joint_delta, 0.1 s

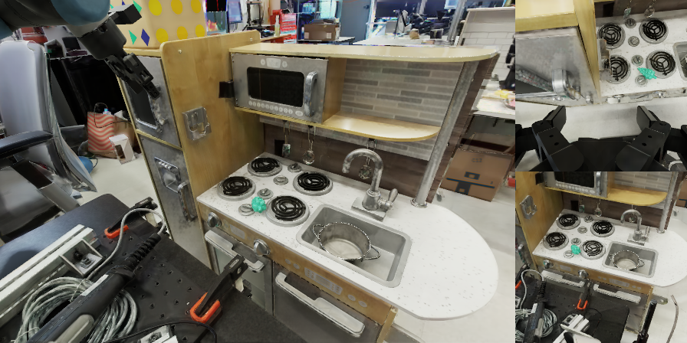R joints -160 -84 121 -149 -100 22, 480 275 428, 42 -3 -90, -6 -100 0, 85. Camera 196 -323 578, 62 57 -54, 65 -76 -5

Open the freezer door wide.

R553538509430485507500
